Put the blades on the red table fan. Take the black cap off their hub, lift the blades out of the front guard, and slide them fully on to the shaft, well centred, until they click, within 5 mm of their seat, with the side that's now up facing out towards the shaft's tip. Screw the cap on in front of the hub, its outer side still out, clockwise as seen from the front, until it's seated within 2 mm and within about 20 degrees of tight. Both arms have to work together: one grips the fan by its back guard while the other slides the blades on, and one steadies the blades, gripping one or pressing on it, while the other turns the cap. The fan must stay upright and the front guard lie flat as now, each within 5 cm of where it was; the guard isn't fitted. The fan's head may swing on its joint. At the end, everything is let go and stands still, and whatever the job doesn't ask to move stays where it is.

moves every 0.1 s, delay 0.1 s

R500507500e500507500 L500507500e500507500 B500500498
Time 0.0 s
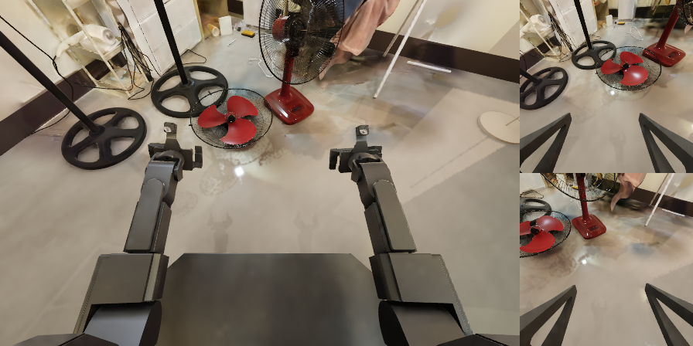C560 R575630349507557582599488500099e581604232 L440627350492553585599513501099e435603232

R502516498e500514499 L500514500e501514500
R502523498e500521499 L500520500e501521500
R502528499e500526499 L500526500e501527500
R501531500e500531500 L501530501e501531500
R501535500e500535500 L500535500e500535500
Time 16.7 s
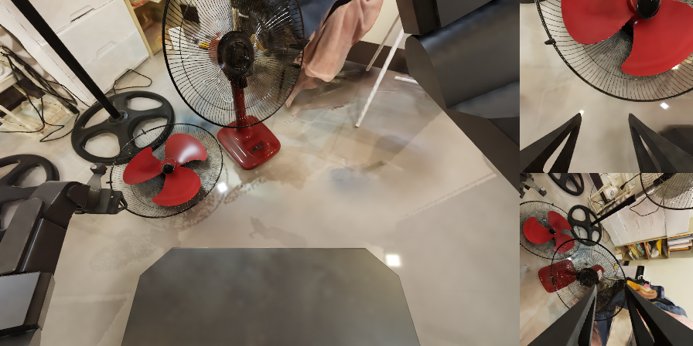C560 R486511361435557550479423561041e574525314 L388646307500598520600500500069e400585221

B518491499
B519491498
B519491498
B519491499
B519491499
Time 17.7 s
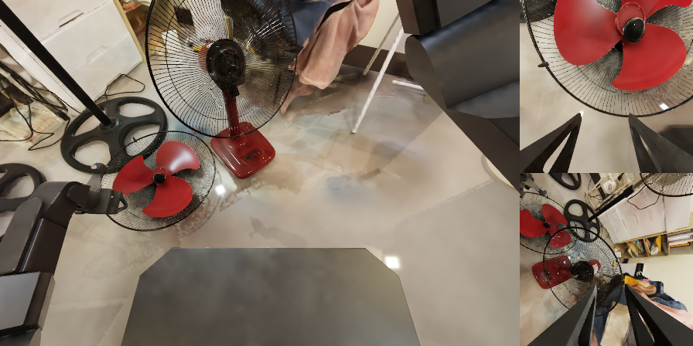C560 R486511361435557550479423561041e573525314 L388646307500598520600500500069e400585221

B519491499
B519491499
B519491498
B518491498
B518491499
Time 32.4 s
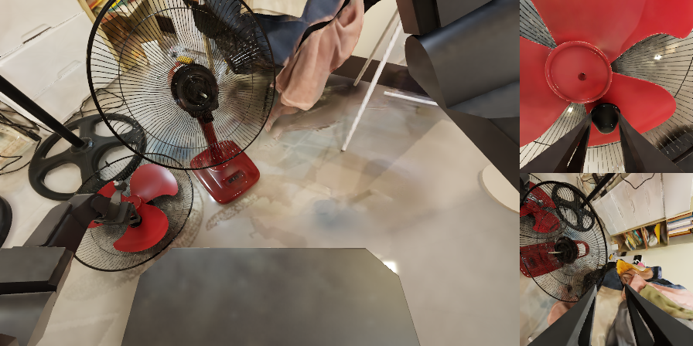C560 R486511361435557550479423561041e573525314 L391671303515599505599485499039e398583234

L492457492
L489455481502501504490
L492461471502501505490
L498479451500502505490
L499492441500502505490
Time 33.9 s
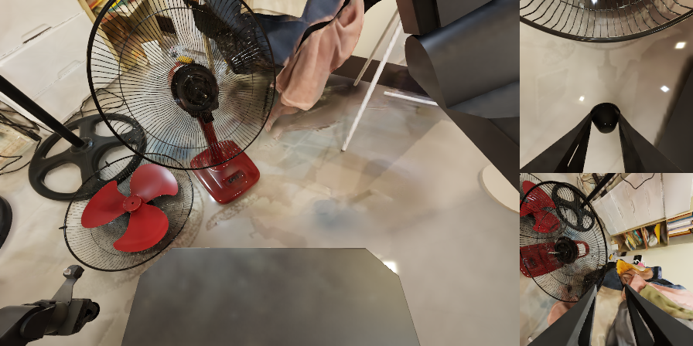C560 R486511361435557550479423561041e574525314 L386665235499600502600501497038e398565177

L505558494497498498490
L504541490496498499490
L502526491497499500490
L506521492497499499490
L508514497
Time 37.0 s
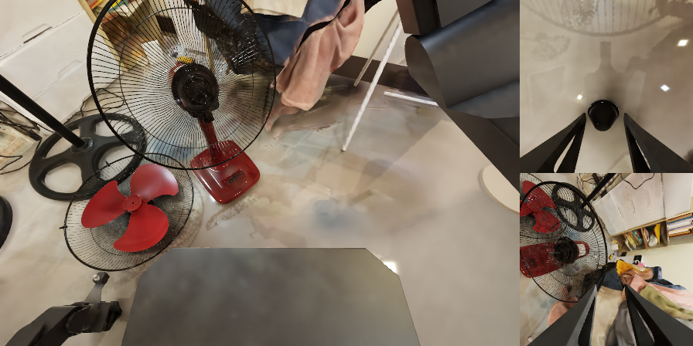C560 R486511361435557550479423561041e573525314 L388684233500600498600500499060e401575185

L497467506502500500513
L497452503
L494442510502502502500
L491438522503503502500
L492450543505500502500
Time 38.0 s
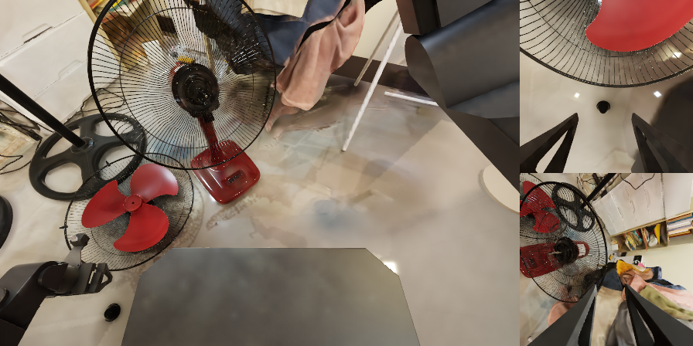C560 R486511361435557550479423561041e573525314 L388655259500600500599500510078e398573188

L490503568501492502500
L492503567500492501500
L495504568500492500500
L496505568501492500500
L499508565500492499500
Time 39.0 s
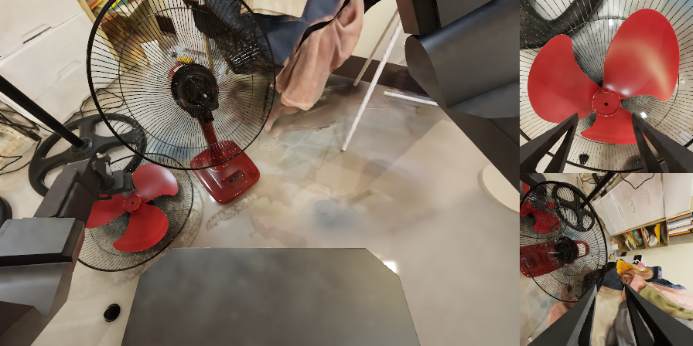C560 R486511361435557550479423561041e573525314 L384661321497600505594501535078e402584246

L502517494
L500508494
hold
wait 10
L501507499
L501514498500499500500
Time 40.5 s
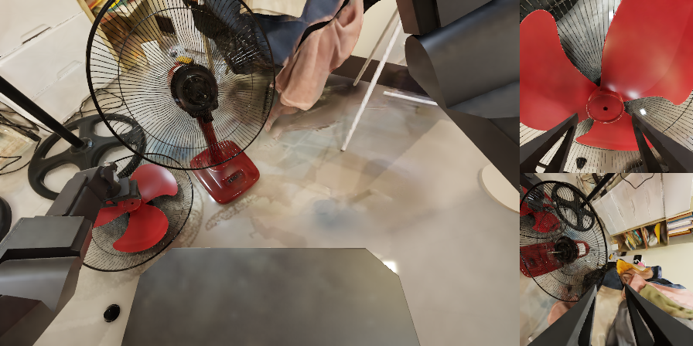C560 R486511361435557550479423561041e573525314 L384666319497600503594501535078e403584248

L501517496
L501518496
L499512497
L498507497
L498504497499500500460
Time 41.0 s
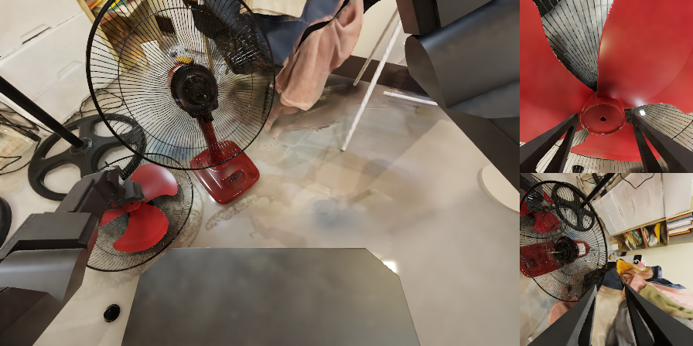C560 R486511361435557550479423561041e573525314 L385671319498600503594501535078e405584251

L499502498499500500460
L499501499500500500460
L499501499500500501460
L499501499500500501460
L500501499500500500460
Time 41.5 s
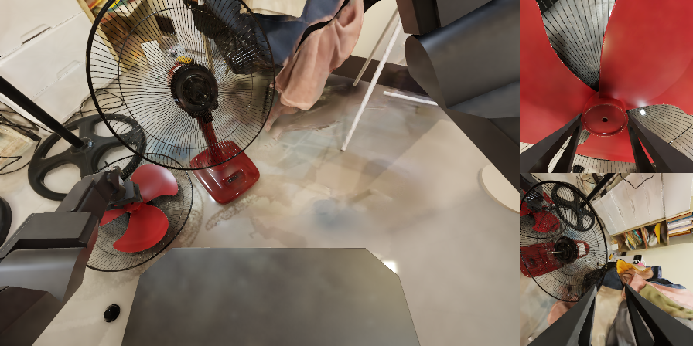C560 R486511361435557550479423561041e573525314 L385672318497600503594501535063e405584252

L500497498
L500492499
L498474503
L496461502
L493454505504500502490
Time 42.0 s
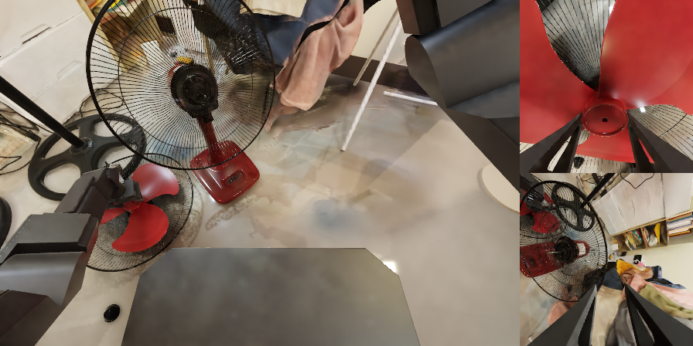C560 R486511361435557550479423561041e573525314 L388666317500600499594501535063e404585249

L486450507505500503490
L485459507505500502490
L487472504504500502490
L490486500
L490493498
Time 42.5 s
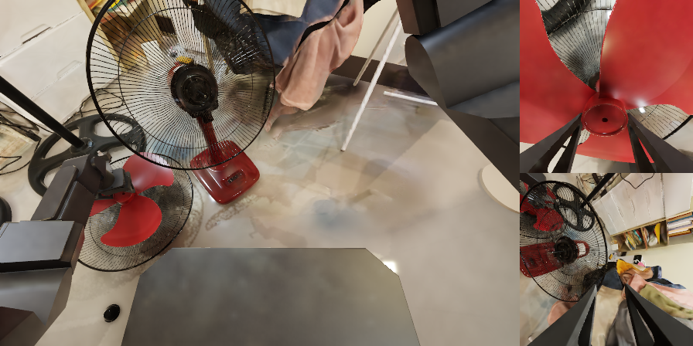C560 R486511361435557550479423561041e573525314 L388652320498600503594501534063e402584243

L489494498
L489494498
L489494498
L489494498
L490495499
L495498500
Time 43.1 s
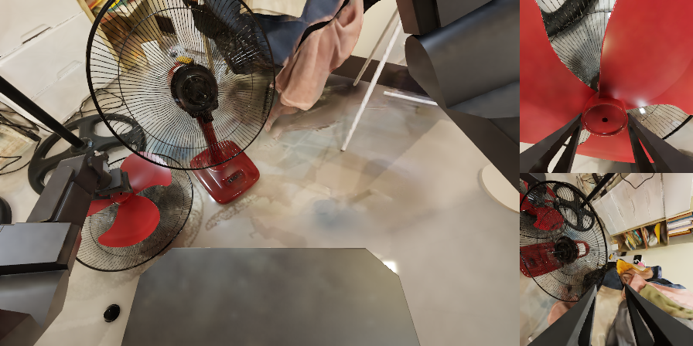C560 R486511361435557550479423561041e573525314 L386651319498600503594501534063e401584242

hold
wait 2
B495499501
B490499501
B485499500
B481500500
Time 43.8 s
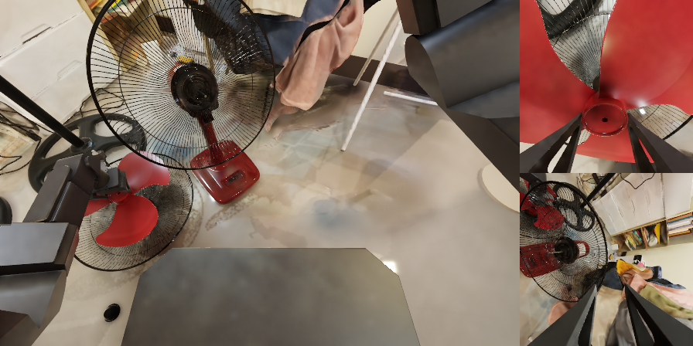C560 R486511361435557550479423561041e573525313 L385650319497600503594501535063e400584242

B480500500
B479500500
B479500500
B480500500
B480501500
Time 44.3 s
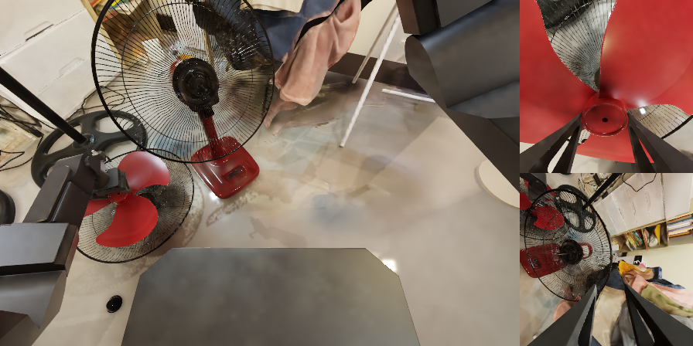C560 R486511361435557550479423561041e573525314 L385650319497600503594502535063e400584242

B480501500
B480501500
B479501500
B479501500
B479501500
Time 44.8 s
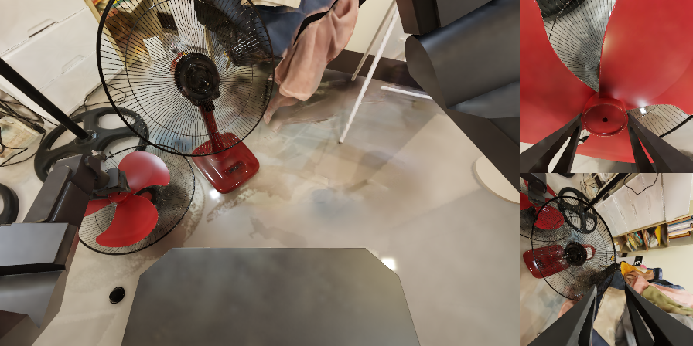C560 R486511361435557550479423561041e573525314 L385650319497600503594501535063e400584242

B479501500
B480501500
B480501500
B480501500
B480501500
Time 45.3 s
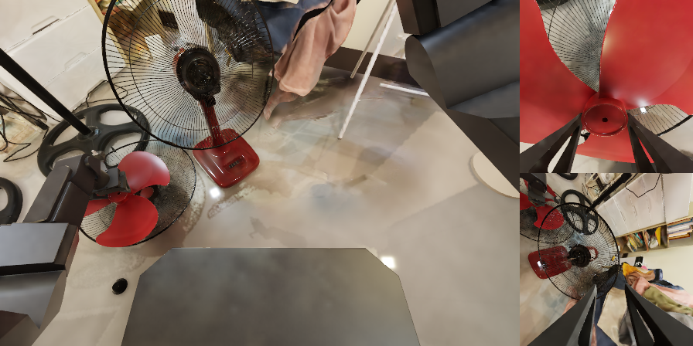C560 R486511361435557550479423561041e573525314 L385650319497600503594501535063e400584242

B480501500
B480500500
B479500500
B479500500
B479501500
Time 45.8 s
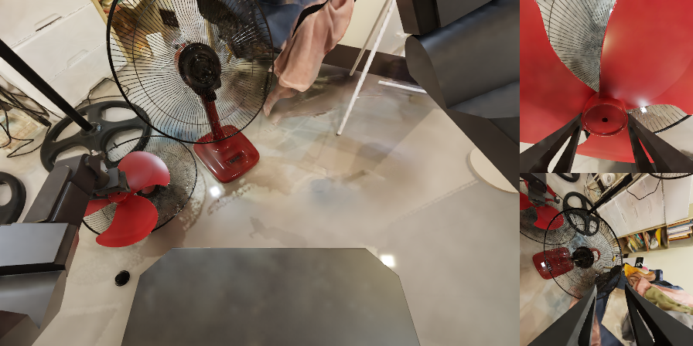C560 R486511361435557550479423561041e573525314 L385650319497600503594501535063e400584242

B479501501
B480501501
B480501500
B480501500
B480501500
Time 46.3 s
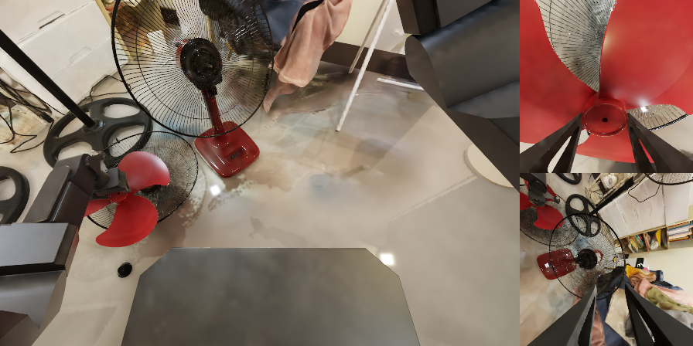C560 R486511361435557550479423561041e573525314 L385650319497600503594501535063e400584242

B480501500
B485501500
B489501500
B494501500
hold
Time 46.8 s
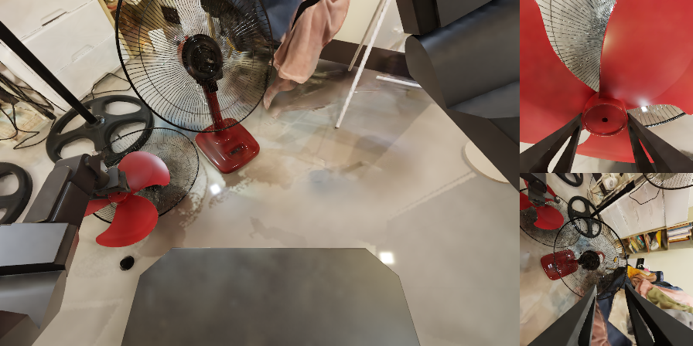C560 R486511361435557550479423561041e573525314 L385650319497600503594501535063e400584242

hold
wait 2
L503497499503500501490
L507494498506501501490
L517485494514503501490
L524477491520504502490
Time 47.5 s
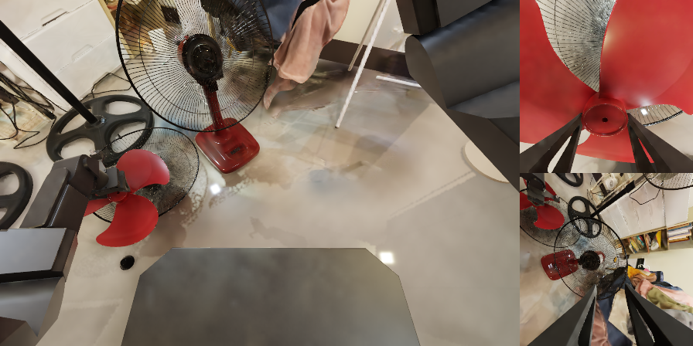C560 R486511361435557550479423561041e573525314 L386648319496599510594500535063e401585237

L536468488527506503490
L546463489532506502490
L550460489533506502490
L548459490533506502490e525507444
L548458496529507505490e524506459
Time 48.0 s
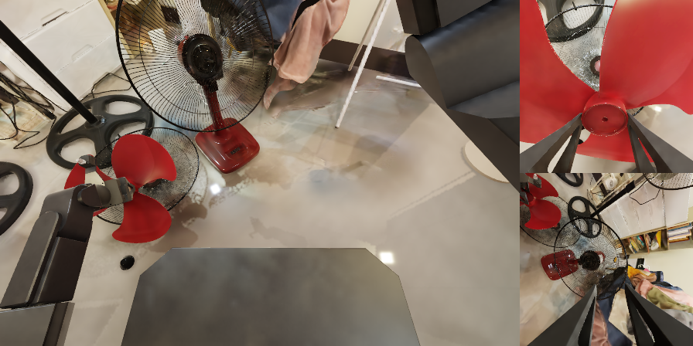C560 R486511361435557550479423561041e573525314 L401632314492581558596491525063e408590210

L548459498524507508490
L554460507512508514490
L559463510499508522490
L565458521498510523490
L567452531501510522490
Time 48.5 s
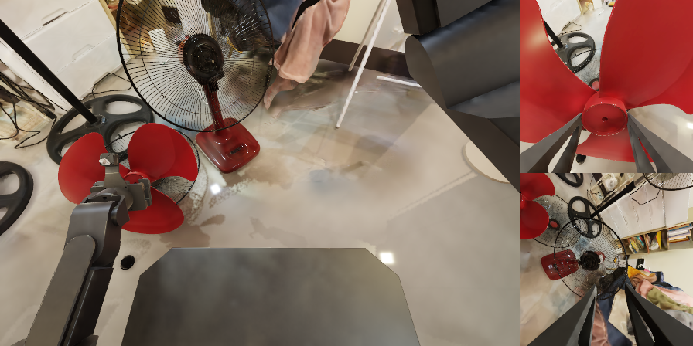C560 R486511361435557550479423561041e574525314 L421615314478565573597519513063e417593204

L566454532500510522490
L567460529498509522490
L565459530498509524490
L566459530497510523490
L562460529497509524490e545505563
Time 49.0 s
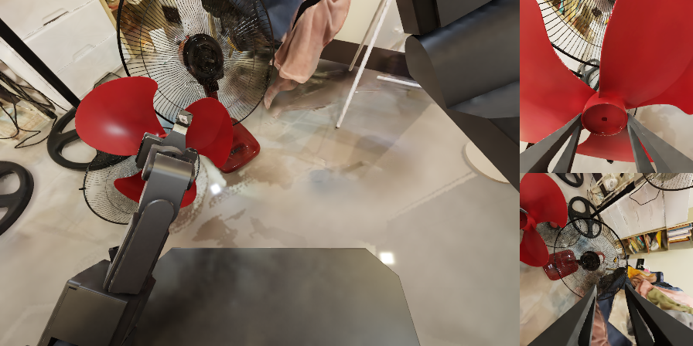C560 R486511361435557550479423561041e573525314 L448593327458554573578562499063e427600233

L561461529497508525490e553502558
L558472525495507520490
L551473525496507519490
L532482517498504515490e542498521
L528492511498503506490
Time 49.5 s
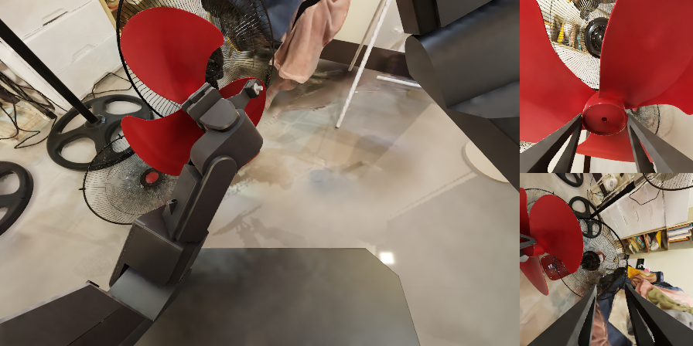C560 R486511361435557550479423561041e573525314 L472574339447537576545589488063e446600258

L511500505498500503490
L502500505e507500503
L502501502e505502499
L503503501
L504503501
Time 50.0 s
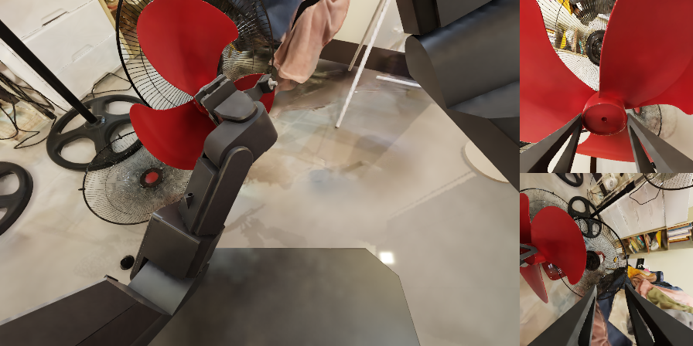C560 R486511361435557550479423561041e573525314 L476572340446536576541590487063e454599260

L503503501
L503504501
L502503500
L501502500
hold
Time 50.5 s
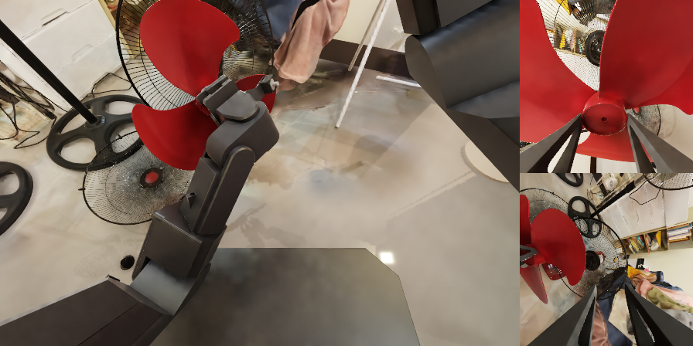C560 R486511361435557550479423561041e573525314 L477573341446536576541590486063e454599260

hold
B504500500
B509500500
B514500500
B518501500
B519500500
B520500500
B520500500
B520500500
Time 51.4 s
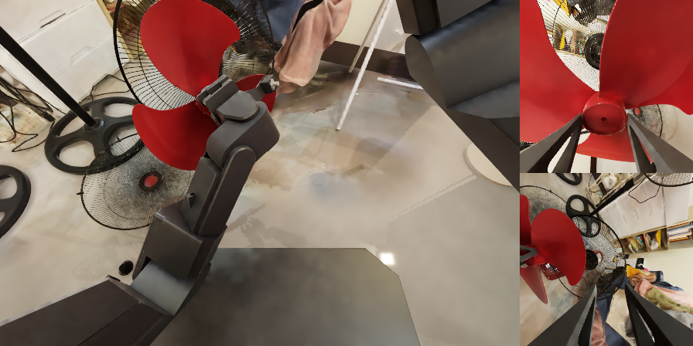C560 R486511361435557550479423561041e573525314 L477573341446536576541590486063e454599260

B520500500
B520499500
B520499500
B520499500
B520499500
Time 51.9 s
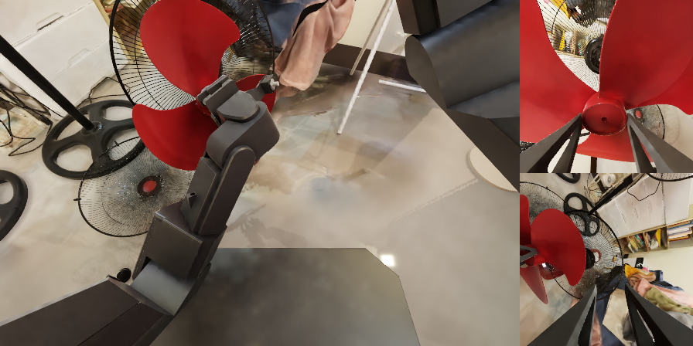C560 R486511361435557550479423561041e573525314 L477573341446536576541590486063e454599260

B520500500
B520500500
B520500500
B520499500
B520499500
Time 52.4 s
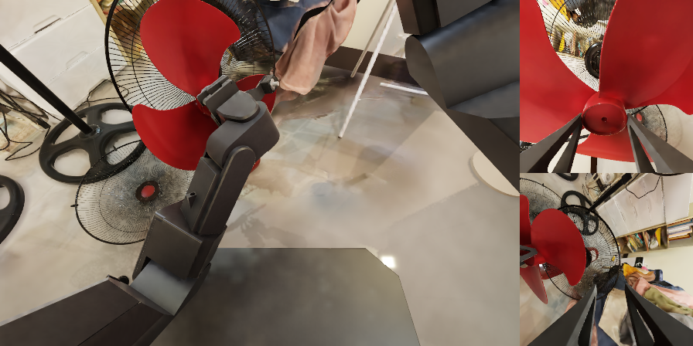C560 R486511361435557550479423561041e573525314 L477573341446536576541590486063e455599260

B520499500
B520499500
B519499500
B519499500
B519500500
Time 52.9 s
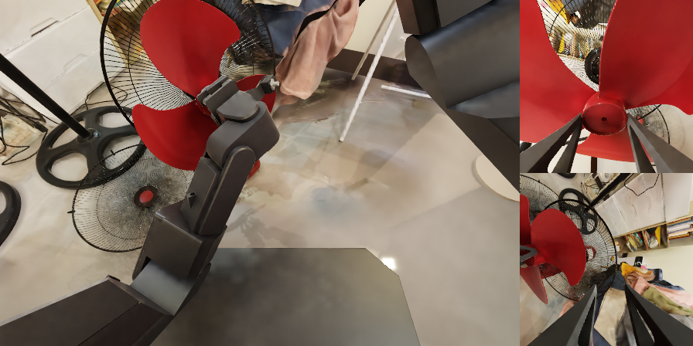C560 R486511361435557550479423561041e573525314 L477573341446536576541590486063e454599260

B520500500
B520500500
B520499500
B520499500
B520499500
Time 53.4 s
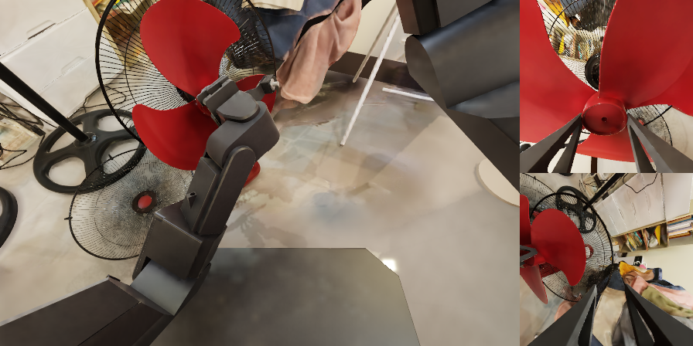C560 R486511361435557550479423561041e573525314 L477573341446536576541590486063e454599260

B520499500
B520499500
B515499500
B510499500
B506500500
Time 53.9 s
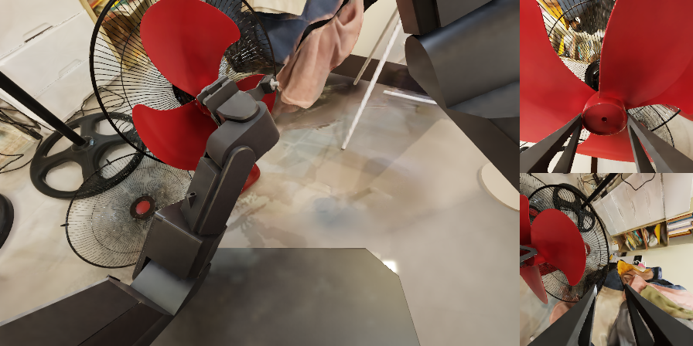C560 R486511361435557550479423561041e573525313 L477573341446536576541590486063e454599259

hold
hold
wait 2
R498505504498500500500
R495510509495500500500
R491518519490501500500
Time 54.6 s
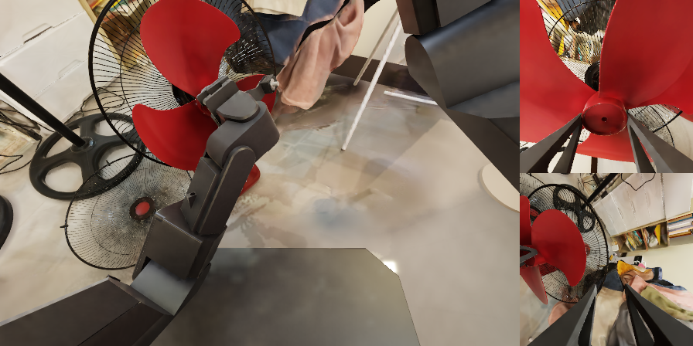C560 R486512362435558549479424562041e573524314 L477573341446536576541590486063e454599260

R485522523487500500500
R482524525486500499500
R484526526485500499500e479475503
R485525524485500500500e479470502
R489527525487502497500
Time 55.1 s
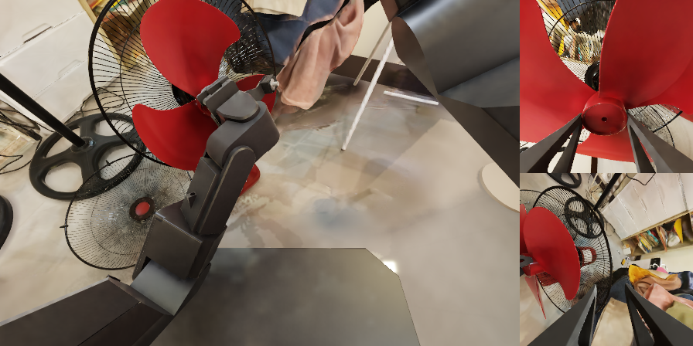C560 R479523374433566533479440577041e564517315 L477573341446536576541590486063e454599260

R486525518491502498500
R483523512496501499500
R484520507
R486517505
R488511503
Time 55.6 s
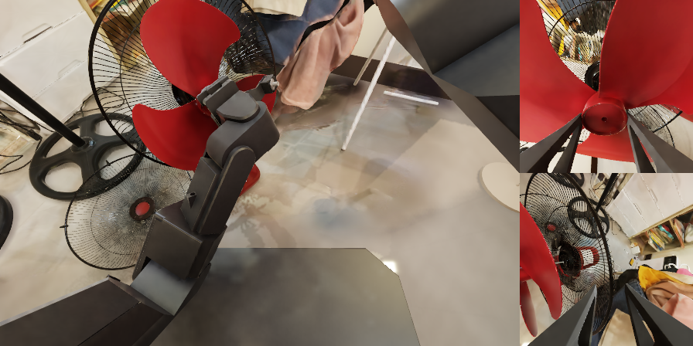C560 R474532380434569529479446581041e557510315 L477573341446536576541590486063e454599260

R488509501e489490499
R493505501500500499460e493491499
R499504500500500497460
R498502500500500499475
R497502498499500500492
